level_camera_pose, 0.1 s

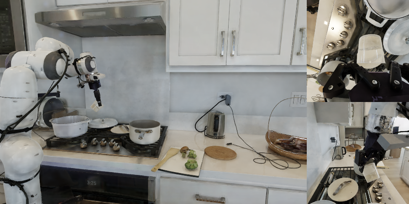R -363 226 1258, 18 98 10, -28 -5 96, 68. Camera 489, 0 16 99, 100 0 0
R409556564518598510472495596068

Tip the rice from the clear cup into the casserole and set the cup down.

R388560571506600503485498599067
